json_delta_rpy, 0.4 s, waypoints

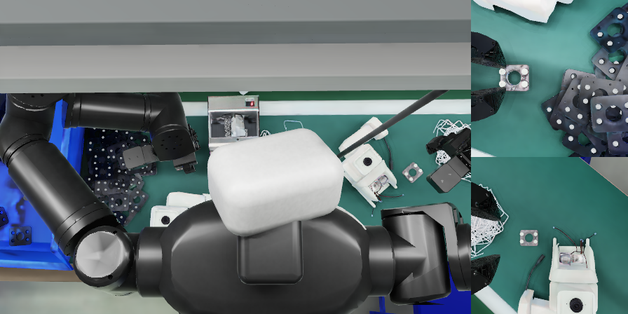R 212 -459 144, 0 -1 -100, 76 65 -1, 50. L 239 169 19, 0 0 -100, 97 26 0, 27. Camera 43 42 1270, 16 0 -99, -1 -100 0

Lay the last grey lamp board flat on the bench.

{"right": {"position": {"x": 0.0, "y": 0.0, "z": -0.1}, "rotation": {"roll": -0.1, "pitch": 0.0, "yaw": 0.0}}, "left": {"position": {"x": 0.3, "y": 0.1, "z": 23.2}, "grip": 0.54}}
